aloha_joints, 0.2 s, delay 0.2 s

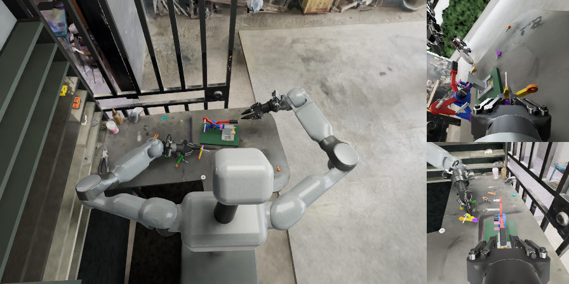R joints 40 33 -71 75 61 -17 -70, 571 -141 228, 9 78 -62, 99 -11 0, 28. L joints -14 -20 65 -106 -12 -23 26, 454 100 80, 24 -84 -49, -67 22 -70, 13. Camera -184 39 1283, 49 -1 -87, -2 -100 0
[-0.247, -0.341, 1.143, -1.846, -0.209, -0.397, 0.460, 0.14, 0.703, 0.584, -1.232, 1.302, 1.063, -0.292, -1.222, 0.32]

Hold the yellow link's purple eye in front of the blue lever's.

[-0.212, -0.342, 1.157, -1.838, -0.181, -0.458, 0.411, 0.00, 0.703, 0.584, -1.232, 1.302, 1.063, -0.292, -1.222, 0.33]
